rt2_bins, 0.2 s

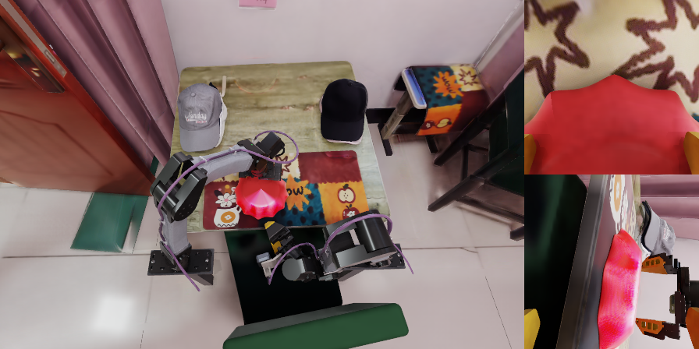R 78 14 33, 76 60 -26, 20 16 97, 92. L 297 39 45, 29 -7 -95, -12 -99 4, 92. Camera -179 30 951, 46 1 -89, -2 -100 -2

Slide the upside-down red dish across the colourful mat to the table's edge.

0 128 129 128 128 128 128 1 114 129 127 128 133 128 1
